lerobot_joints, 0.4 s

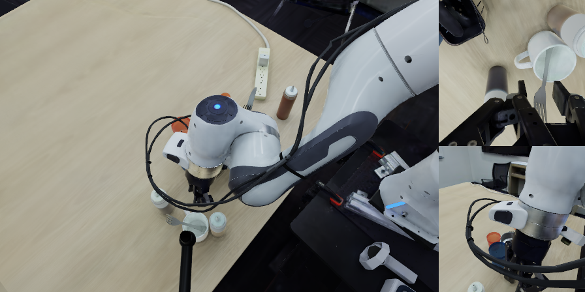R joints 28 20 20 -118 3 149 -26, 415 484 192, 2 23 -97, -93 36 7, 35. Camera 211 593 921, 32 -32 -89, -69 -72 0
{"j1.pos": 28.4, "j2.pos": 20.4, "j3.pos": 19.7, "j4.pos": -118.4, "j5.pos": 3.3, "j6.pos": 148.5, "j7.pos": -26.0, "grip.pos": 40}

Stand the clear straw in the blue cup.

{"j1.pos": 29.6, "j2.pos": 20.8, "j3.pos": 16.9, "j4.pos": -104.0, "j5.pos": -13.1, "j6.pos": 118.4, "j7.pos": -37.7, "grip.pos": 40}
